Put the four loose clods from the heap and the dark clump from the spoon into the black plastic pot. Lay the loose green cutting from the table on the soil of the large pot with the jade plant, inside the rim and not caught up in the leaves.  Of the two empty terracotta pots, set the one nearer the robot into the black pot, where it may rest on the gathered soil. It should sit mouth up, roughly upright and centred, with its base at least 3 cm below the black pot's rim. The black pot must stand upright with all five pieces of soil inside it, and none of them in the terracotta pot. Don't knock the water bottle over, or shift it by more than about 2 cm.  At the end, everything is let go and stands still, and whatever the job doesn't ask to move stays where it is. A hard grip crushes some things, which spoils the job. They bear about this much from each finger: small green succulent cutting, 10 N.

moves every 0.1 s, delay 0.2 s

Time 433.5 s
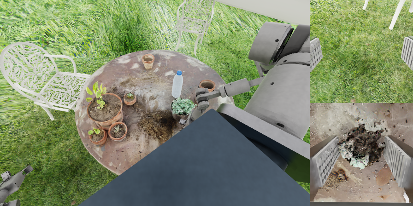C555 R550717348491599505541499591049e618596358 L319720293455568558580501561080e401629199 E464554

R491490497
R491490497
R489490497
R489490497501499501500
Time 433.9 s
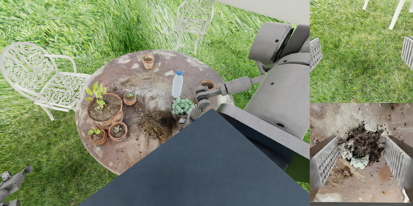C555 R548713347490599505540500592049e618595359 L319720293455568558580501561080e401629199 E464554

R488490497
R489490497e491498509
R493494498e492496510
R493494499
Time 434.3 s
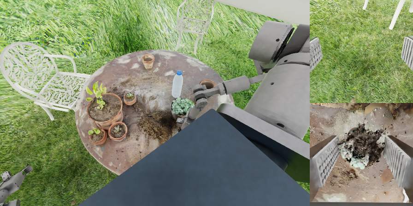C555 R544709346489599505540499592049e616595360 L319720293455568558580501561080e401629199 E464554

R491491498500499501500
R489490497
R490490497
R489490497
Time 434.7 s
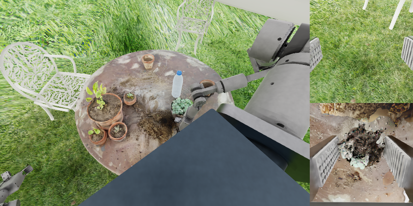C555 R540706345489599505539499592049e613595362 L319720293455568558580501561080e401629199 E464554

R488490496501499501500
R489490496e489498509
R493494498e491495511
R493493500
